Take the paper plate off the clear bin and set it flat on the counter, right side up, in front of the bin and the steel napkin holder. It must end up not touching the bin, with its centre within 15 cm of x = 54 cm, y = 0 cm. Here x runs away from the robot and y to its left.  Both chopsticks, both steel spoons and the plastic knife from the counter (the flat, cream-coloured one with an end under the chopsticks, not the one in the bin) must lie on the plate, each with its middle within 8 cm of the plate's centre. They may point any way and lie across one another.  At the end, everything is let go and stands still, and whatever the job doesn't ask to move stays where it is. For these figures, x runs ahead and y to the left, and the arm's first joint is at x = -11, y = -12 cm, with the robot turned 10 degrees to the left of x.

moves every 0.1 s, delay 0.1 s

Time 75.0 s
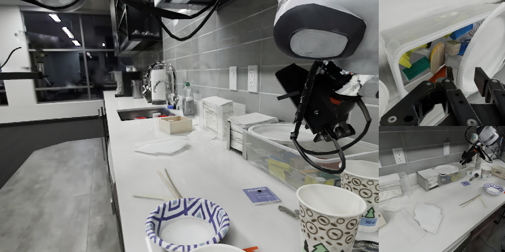C513 R573539388508573568479435573035e452459341

R515503509503500502500
R514503509
R512502508
R512502508
R511501507
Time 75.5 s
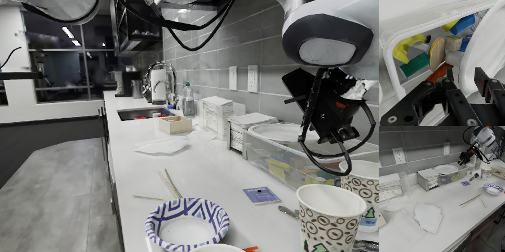C513 R577541391508573568479435573035e455464342

R510501507
R508500505
R506499504
R504498502
R503498502
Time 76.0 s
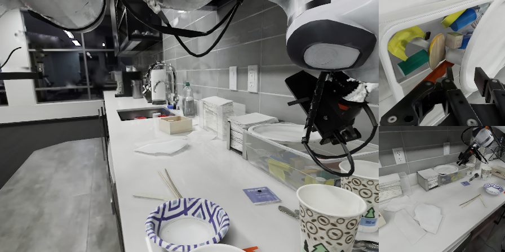C513 R579542393508573568478435573035e457467342

R503497501
R503498501
R502499500
hold
hold
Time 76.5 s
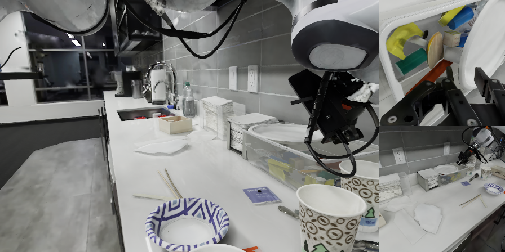C513 R580541393507572570480433571035e458468341

hold
hold
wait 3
R498505508
R496510516
R496515522
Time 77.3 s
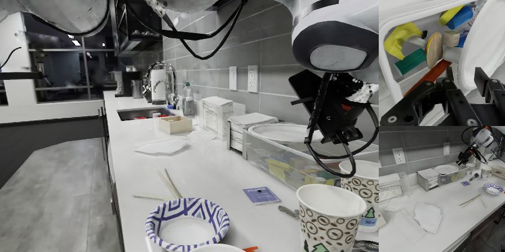C513 R580541394506571570480432571035e459469341

R497518524
R500519521
R502518517498502498500
R504516513498502498500
R504515511499502498500
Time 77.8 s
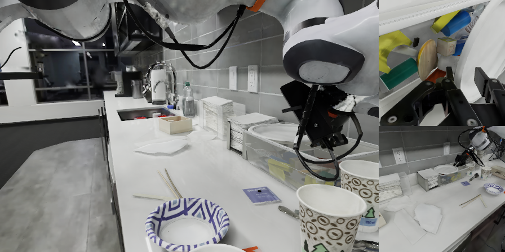C513 R578546402505571570479432570035e459471344

R504510507
R505507504
R505504502499502498465
R505502501499502498465
R505501501499502498469
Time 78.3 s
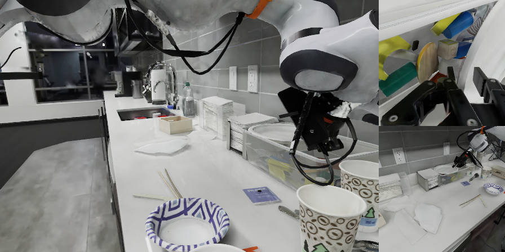C513 R578549404505571570480432570026e460472345

R505500501499502498479
R503500501498501498487
R502500500498501499488
R501494499498501499488
R501488499
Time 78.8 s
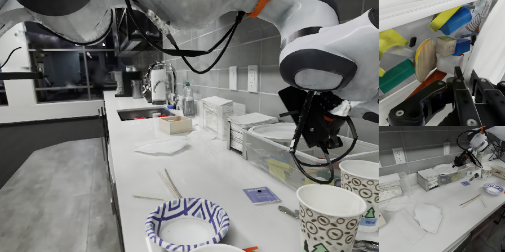C513 R579548405506571571480432570012e459472345

R500478498501501500490
R499470498504500501490
R497464497509500503490
R494459496513500504490
R493457495515499505490
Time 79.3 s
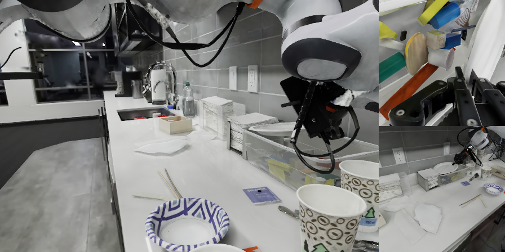C513 R580541405507567574481428567010e459471344

R491456495516499505490
R491467497511499504491
R491479498507499503492
R491489501503498502492
R491493502502498502492
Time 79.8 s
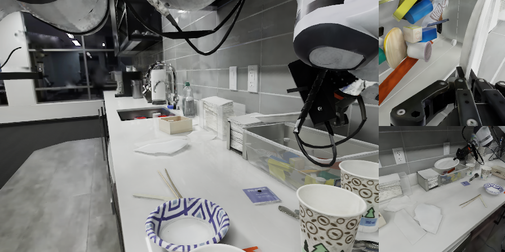C513 R580530404505557582484419557009e459469339

R492494501
R493494500
R494495498
R496495498
R497497498
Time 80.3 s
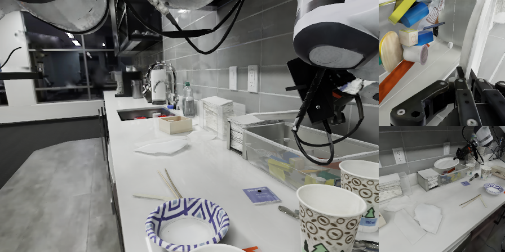C513 R579529404503556583484418555009e459469339

R497499499
R498501500
R498503500
R498503500
R499502499
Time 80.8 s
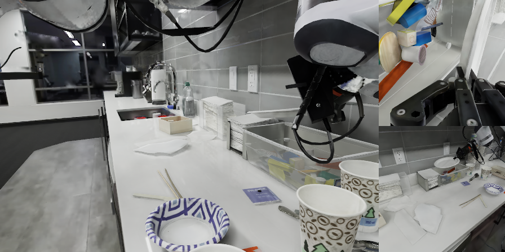C513 R578528404503555583484418555009e459469339

hold
hold
hold
hold
hold
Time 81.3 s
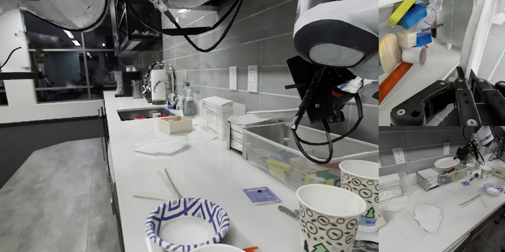C513 R578528404503555583485418555009e458468339

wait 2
R487498501
R474495502
R462494505
R455493509
R451494512
R450496513
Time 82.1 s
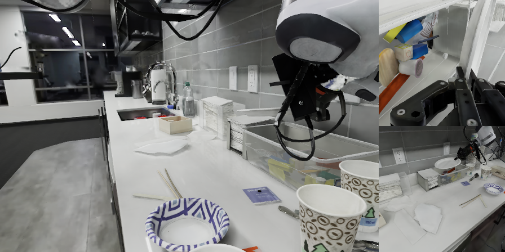C513 R569527406501555583485418555008e453460339

R450499513
R451500512
R453502513501502498492
R455502513501502498492
R457503514501502497492
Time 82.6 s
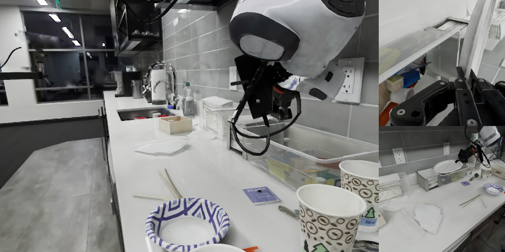C513 R551528411500556583485418556008e440447340

R459504514501502497492
R460505515501502497492
R462506515501502497492
R463508515500503496492
R465510515498504495492
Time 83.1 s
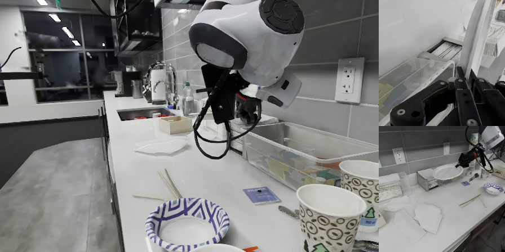C513 R534531418500556583485418556008e430440340

R467512515497505494492
R468514515497505493492
R471517514497505493492
R473521513497505494492
R479525511497505494492
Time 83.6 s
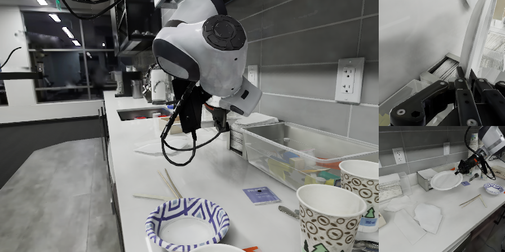C513 R519539424506560580483422560008e422436341

R484529510497505494492
R492531508497505493492
R498531507497505494492
R505523505498504495492
R511522505499503496492
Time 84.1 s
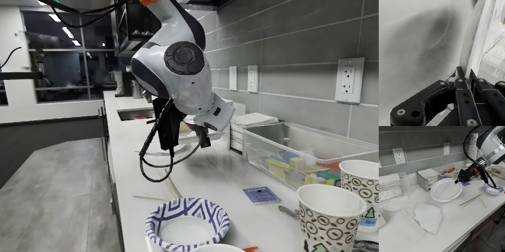C513 R510551427513563576482426564008e420436343

R515520504500502497492
R517519504500502497492
R517514505500502497492
R518511506500502497492
R518509507501502497492
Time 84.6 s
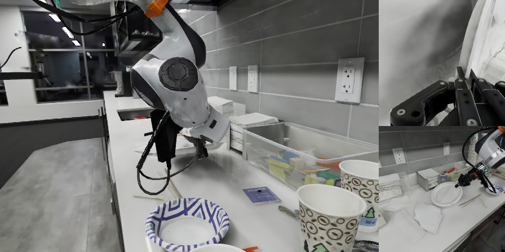C513 R509558427514564575482427566008e422437345

R519509507501502497492
R519507508501502498492
R519507508
R519508508501502498492
R518510507501501497492
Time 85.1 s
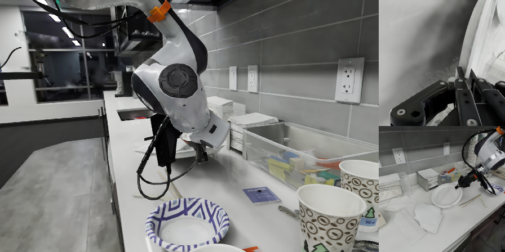C513 R509560427514564575482427566008e424438346

R518510507501501497492
R517509507
R517508507
R517508506
R517508506
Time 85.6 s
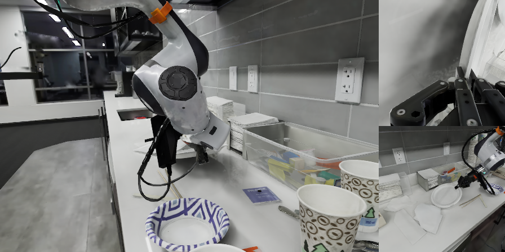C513 R509561427515564576482427565008e424439346

R517508506
R515507505
R511507503
R507505501
R504503499
